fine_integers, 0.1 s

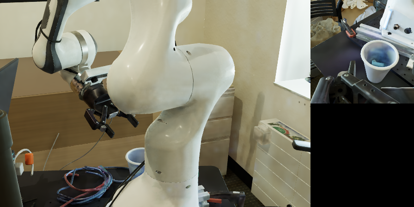R 248 105 161, -61 -62 -49, -71 70 1, 88. Camera -556 61 563, 93 -4 -37, -5 -100 0
24817,10542,16140,8278,-19558,4702,8820

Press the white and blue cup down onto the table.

done
